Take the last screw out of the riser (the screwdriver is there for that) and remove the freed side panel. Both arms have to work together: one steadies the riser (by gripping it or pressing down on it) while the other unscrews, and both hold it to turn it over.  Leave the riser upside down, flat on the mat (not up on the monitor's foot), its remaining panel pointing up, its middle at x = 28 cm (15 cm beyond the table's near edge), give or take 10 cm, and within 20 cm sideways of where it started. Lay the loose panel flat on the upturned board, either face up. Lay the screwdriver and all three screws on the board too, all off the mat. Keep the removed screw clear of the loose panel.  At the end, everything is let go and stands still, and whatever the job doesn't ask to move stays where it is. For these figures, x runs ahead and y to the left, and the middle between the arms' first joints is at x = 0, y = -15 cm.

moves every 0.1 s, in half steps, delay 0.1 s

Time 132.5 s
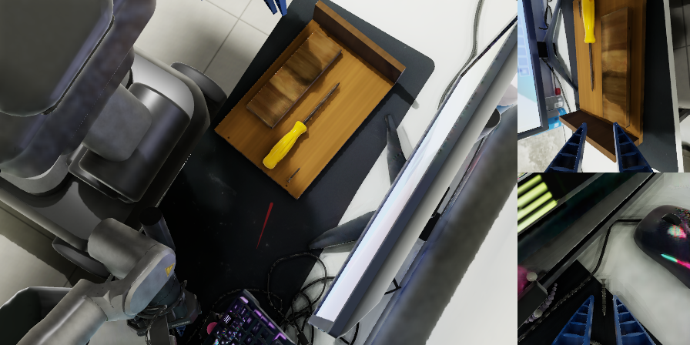C579 R464802232512588454403500475020e419707221 L510772375543565437450575543027e445673439

hold
hold
hold
R499500498500500500481
R500502500500500500481
R500502500500500500493
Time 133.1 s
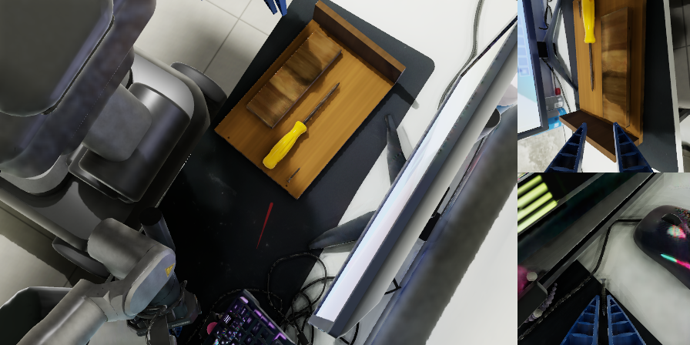C579 R464802232512588454403500474003e419707221 L510772375543565437450575543027e445673439

hold
R500500500
R500498500
R502484503
R503470508501496502499
R517472534507476507498
R529480560511462514499
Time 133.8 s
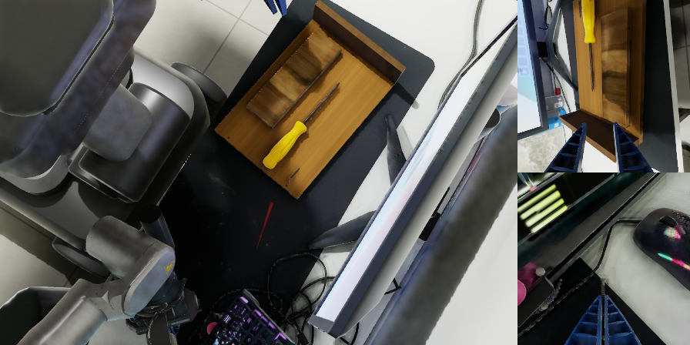C579 R465798235513590457406498467003e421706220 L510772375543565437450575543027e445673439

R540490589517446515498
R548498605520434516499
R545500609519430514498
R547498608516430511498e547506522
R544498607513428506498e544508524
